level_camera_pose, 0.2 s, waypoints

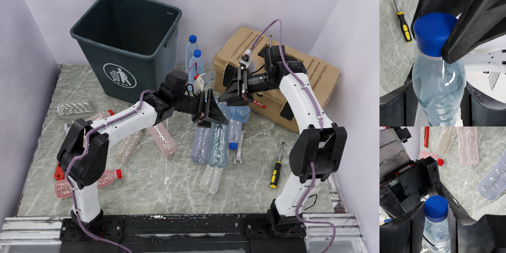R 130 698 527, -87 48 13, 49 86 14, 29. L 121 719 453, 96 27 -4, 25 -93 -25, 49. Camera 957, 2 85 52, 100 -3 0
R532675382413548513549586514029 L530680363596527496525407475049

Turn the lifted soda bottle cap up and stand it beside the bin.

R530667386412543522548579537000 L528677369596527506526416453007
